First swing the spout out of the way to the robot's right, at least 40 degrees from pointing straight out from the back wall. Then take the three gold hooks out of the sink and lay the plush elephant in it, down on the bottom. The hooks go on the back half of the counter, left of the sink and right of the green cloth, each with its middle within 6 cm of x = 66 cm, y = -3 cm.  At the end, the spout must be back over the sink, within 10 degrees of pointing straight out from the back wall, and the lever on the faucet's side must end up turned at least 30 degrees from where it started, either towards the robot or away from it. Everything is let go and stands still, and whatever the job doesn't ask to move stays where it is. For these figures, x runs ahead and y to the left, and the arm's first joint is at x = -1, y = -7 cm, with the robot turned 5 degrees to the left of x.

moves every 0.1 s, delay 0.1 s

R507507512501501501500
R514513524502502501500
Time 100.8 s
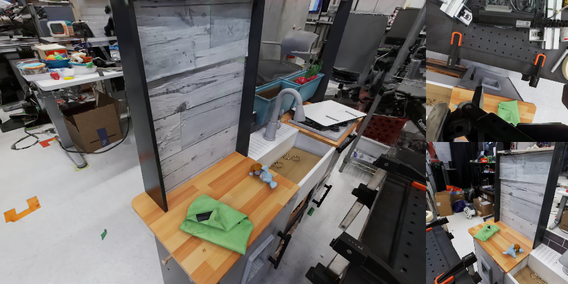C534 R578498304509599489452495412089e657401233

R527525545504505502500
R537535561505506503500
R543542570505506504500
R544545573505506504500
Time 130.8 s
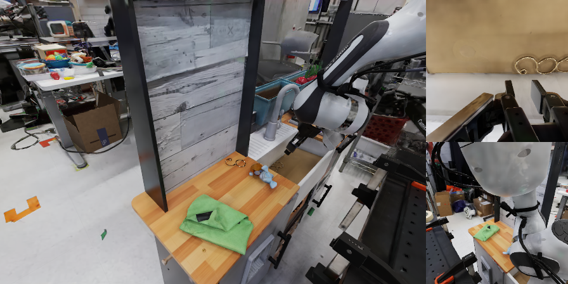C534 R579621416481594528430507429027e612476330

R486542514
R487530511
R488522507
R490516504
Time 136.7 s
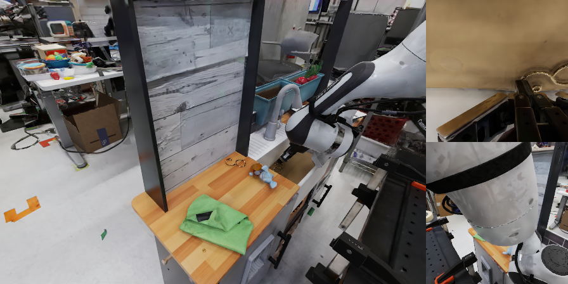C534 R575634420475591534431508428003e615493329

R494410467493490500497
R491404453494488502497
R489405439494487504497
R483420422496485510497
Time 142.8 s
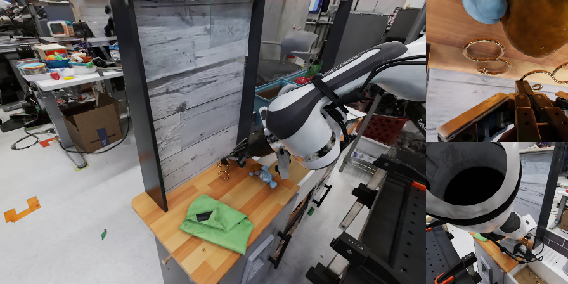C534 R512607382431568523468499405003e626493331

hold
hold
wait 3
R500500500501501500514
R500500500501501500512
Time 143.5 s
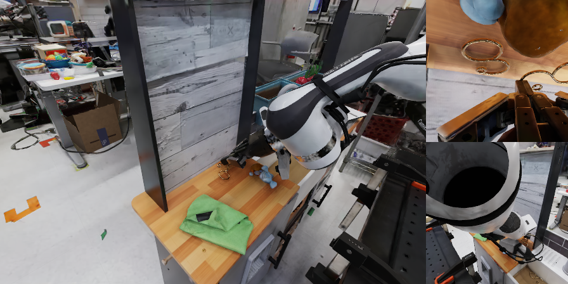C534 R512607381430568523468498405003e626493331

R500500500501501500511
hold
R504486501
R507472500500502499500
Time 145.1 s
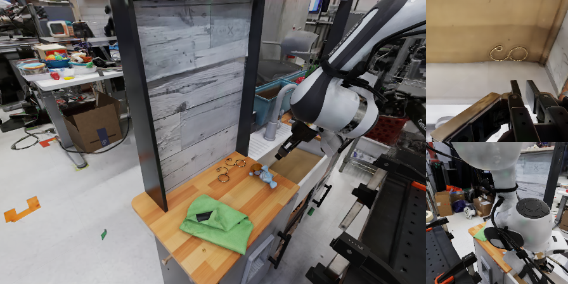C534 R562612396473593524433499426015e612463329

R487561517500504500500
R486552517500503501500
R484540519
R481531519
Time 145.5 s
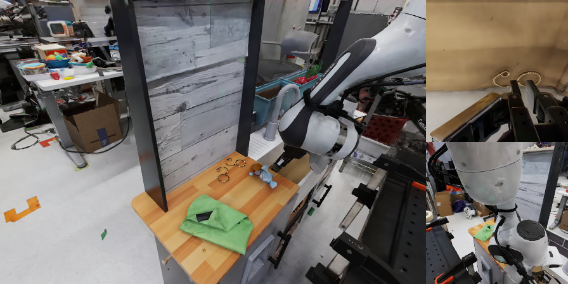C534 R562629397475594524431500428015e607479329

R482519516
R484510513
R486504510
R487501509
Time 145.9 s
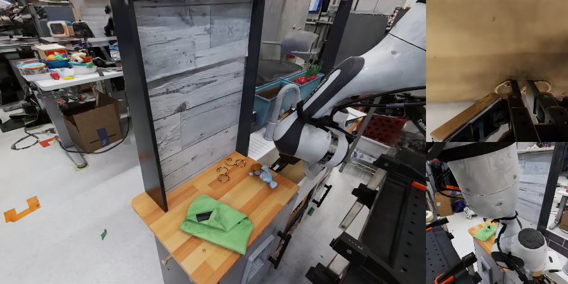C534 R560635400475594525430500428015e606487328

R488499507
R489499506
R490500505
R493501503
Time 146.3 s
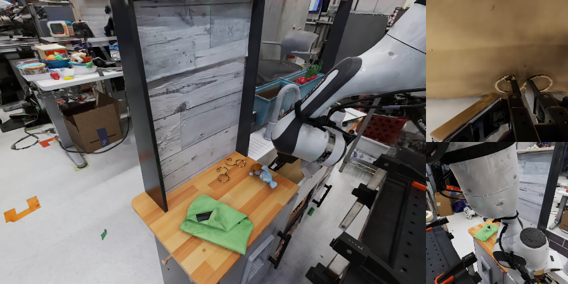C534 R559635401474593525430500428015e605488327

R497501501
hold
R503501499
R503500500
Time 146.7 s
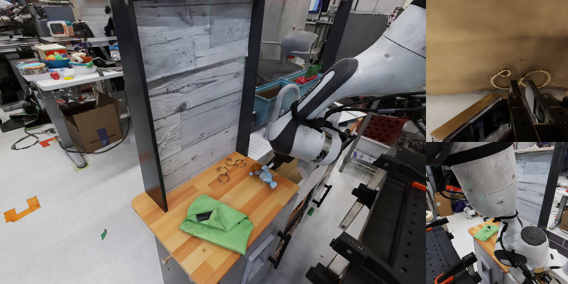C534 R557635402474593525430500429015e603489326

hold
hold
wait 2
R495498500498501503506
R490497501496501505506
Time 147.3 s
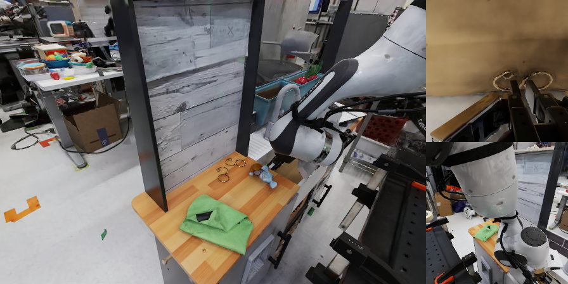C534 R557636402475594525430500429016e604489326

R490497501496501505500
R493498501497501504500
R496502500
R497506499
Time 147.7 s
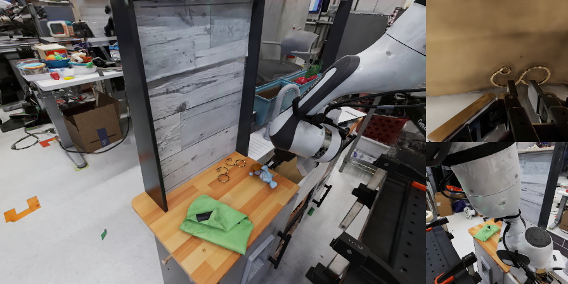C534 R556635402472593522429496430021e605489327

R497508498
R497509499
R497510499
R497510499
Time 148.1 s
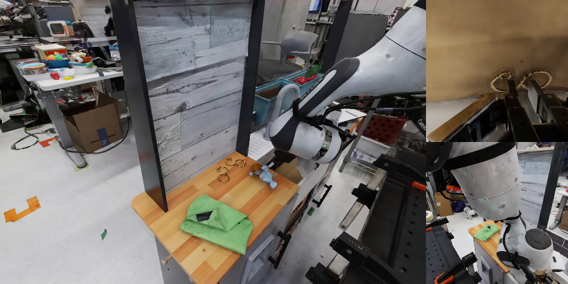C534 R557637402472594522429495430021e605490327

R496508500
R497507498
R497507497500499501493
R498507496500499501493
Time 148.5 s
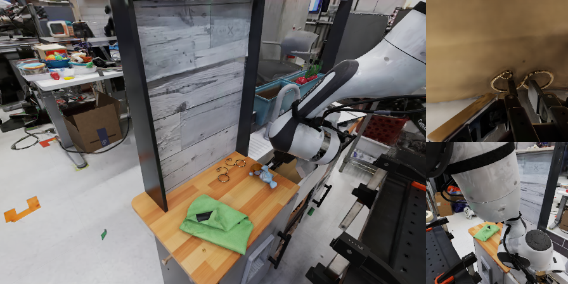C534 R556637403472593522428495430020e605492327

R498507496500499501495
R498506495
R499506495
R499506495
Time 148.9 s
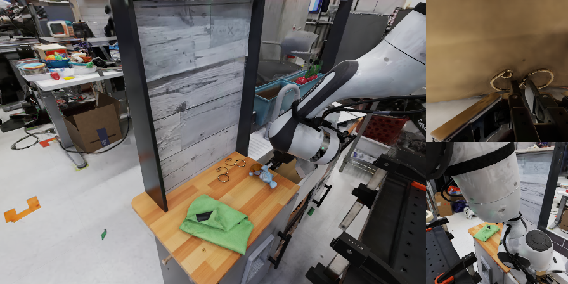C534 R556637403471593522428494431014e605492327

R499506495
R499506495
R500506495
R500506495
R500506495500498499494
R500506495500498499494
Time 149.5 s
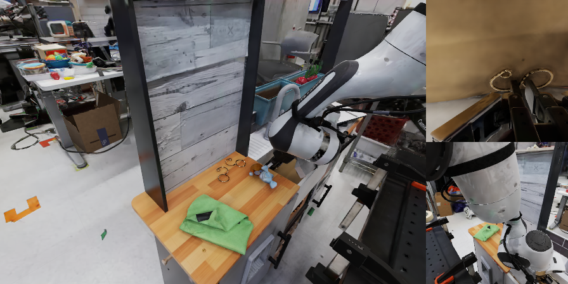C534 R556637403471593522428494431013e606492327

R500506495
R500506495
R500506495
R500506495
R500506495
R500506495
R500506495
R500506495
R500506495500499500494
R500506495500499500494
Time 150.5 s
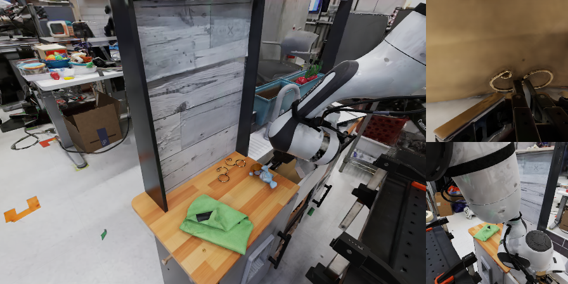C534 R556637403471593522428494430008e606492327

R500506495500499500495
R500506495
R500506495
R500506495
R500506495
R500506495
R500506495
R500506495
R500506495500499499490
R500506495
